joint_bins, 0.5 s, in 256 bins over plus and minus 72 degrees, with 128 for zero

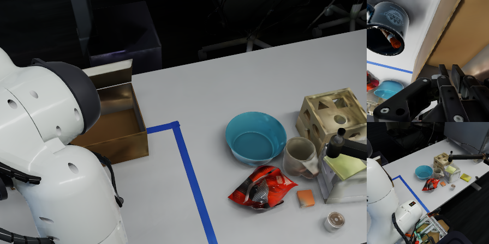R joints 8 16 22 -119 -45 111 126, 517 131 201, 10 -59 -80, 95 29 -9, 14. Camera -249 -48 1129, 59 -18 -79, -29 -96 0

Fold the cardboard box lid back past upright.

118 132 124 145 128 142 87 1
